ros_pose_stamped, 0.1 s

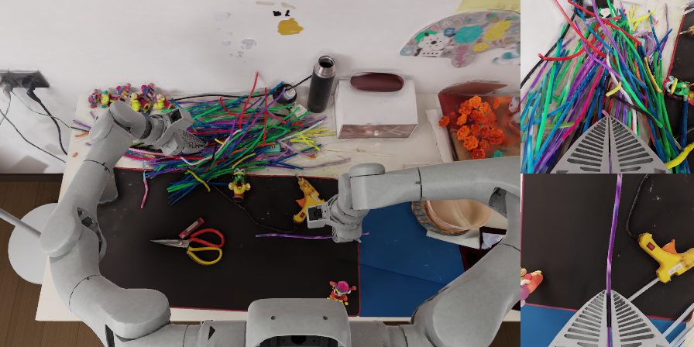R 308 -150 77, -1 -1 -100, 100 7 -1, 3. L 602 236 30, 21 -49 -84, -92 -39 0, 0. Camera -15 40 1256, 39 1 -92, 0 -100 -1
right_pose: {position: {x: 0.3082, y: -0.1499, z: 0.0772}, orientation: {x: -0.682, y: -0.731, z: 0.005, w: 0.002}}
right_gripper: {position: 0.0029}
left_pose: {position: {x: 0.6022, y: 0.2356, z: 0.0295}, orientation: {x: 0.800, y: -0.532, z: 0.234, w: 0.153}}
left_gripper: {position: 0.0000}

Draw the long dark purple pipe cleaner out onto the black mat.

right_pose: {position: {x: 0.2764, y: -0.1245, z: 0.0773}, orientation: {x: -0.666, y: -0.746, z: 0.002, w: -0.002}}
right_gripper: {position: 0.0003}
